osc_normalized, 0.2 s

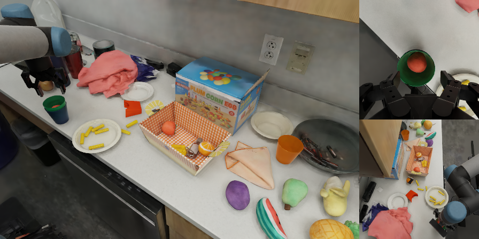R 424 405 143, 0 0 -100, 74 -67 0, 68. Camera 105 -404 672, 60 43 -68, 58 -82 0

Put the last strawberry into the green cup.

[0.241, -0.306, 0.017, -0.003, -0.028, 0.071, -0.61]
